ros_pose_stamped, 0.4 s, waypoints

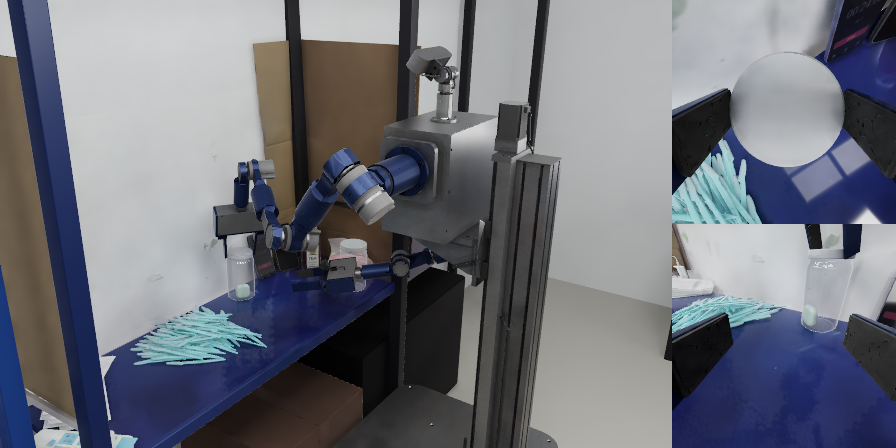R 393 104 94, 84 52 -16, 53 -85 -1, 86. L 597 141 151, 31 -21 -93, -57 -82 0, 79. Camera -718 1445 906, 55 -76 -34, -81 -59 0
right_pose: {position: {x: 0.3933, y: 0.1041, z: 0.0938}, orientation: {x: -0.734, y: -0.206, z: -0.621, w: 0.182}}
right_gripper: {position: 0.0860}
left_pose: {position: {x: 0.5973, y: 0.1406, z: 0.1515}, orientation: {x: 0.937, y: -0.293, z: 0.181, w: 0.057}}
left_gripper: {position: 0.0794}

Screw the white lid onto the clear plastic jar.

right_pose: {position: {x: 0.3962, y: 0.1036, z: 0.0963}, orientation: {x: -0.734, y: -0.203, z: -0.622, w: 0.181}}
left_pose: {position: {x: 0.5964, y: 0.1405, z: 0.1499}, orientation: {x: 0.937, y: -0.293, z: 0.181, w: 0.057}}
left_gripper: {position: 0.0860}
